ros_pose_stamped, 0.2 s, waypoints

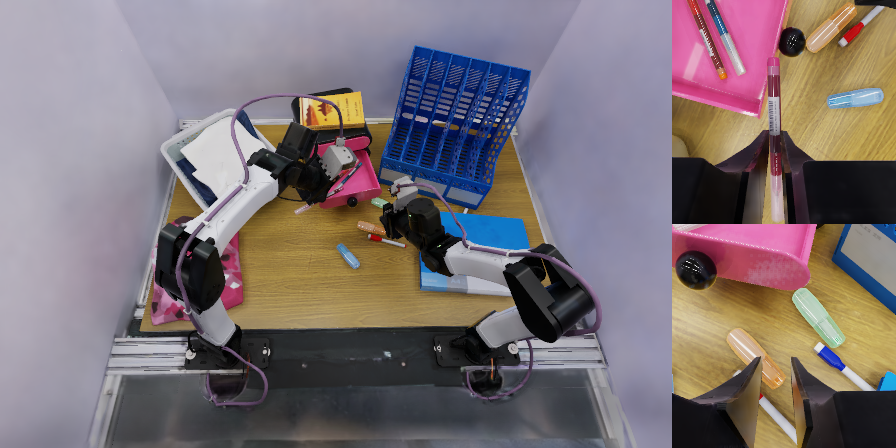R 340 -101 86, 80 42 -42, 46 -89 -1, 23. L 352 68 172, 32 -54 -78, -88 -47 -3, 9. Camera -164 42 953, 48 -1 -87, -1 -100 0
right_pose: {position: {x: 0.3395, y: -0.1014, z: 0.0861}, orientation: {x: -0.821, y: -0.197, z: -0.520, w: 0.129}}
right_gripper: {position: 0.0228}
left_pose: {position: {x: 0.3515, y: 0.0682, z: 0.1718}, orientation: {x: 0.807, y: -0.488, z: 0.293, w: 0.156}}
left_gripper: {position: 0.0092}

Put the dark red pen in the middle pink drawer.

right_pose: {position: {x: 0.3462, y: -0.0902, z: 0.0946}, orientation: {x: -0.762, y: -0.235, z: -0.579, w: 0.171}}
right_gripper: {position: 0.0233}
left_pose: {position: {x: 0.4207, y: 0.0072, z: 0.1618}, orientation: {x: 0.833, y: -0.462, z: 0.264, w: 0.153}}
left_gripper: {position: 0.0000}
